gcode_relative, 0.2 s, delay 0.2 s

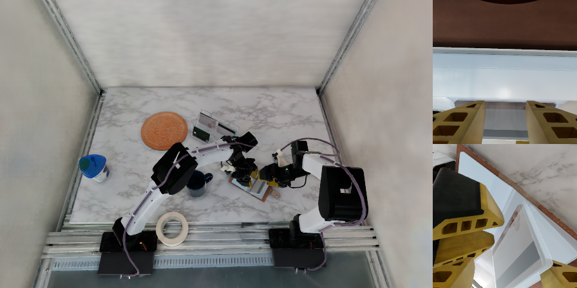R 223 -208 42, 6 65 -76, -7 -76 -65, 50. L 231 -165 15, -31 -50 -81, 86 -51 -1, 30. Camera -160 16 970, 51 -3 -86, -2 -100 2

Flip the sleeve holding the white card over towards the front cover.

T1 G91 G1 X0.4 Y0.4 Z-0.2
T2 G91 G1 X0.0 Y0.0 Z0.0 A0.0 B0.0 C0.0 S29.6
